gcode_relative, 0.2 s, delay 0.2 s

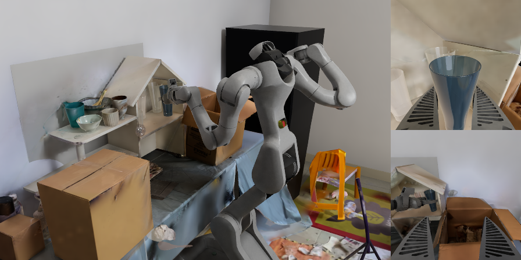R 263 -324 565, 93 3 -37, 2 -100 -2, 118. L 654 -121 397, 76 -56 -31, -58 -81 4, 84. Camera -683 1458 956, 55 -76 -34, -81 -58 0

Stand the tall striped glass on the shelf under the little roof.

T2 G91 G1 X0.2 Y-1.1 Z-3.6 A0.0 B0.0 C0.0 S78.9
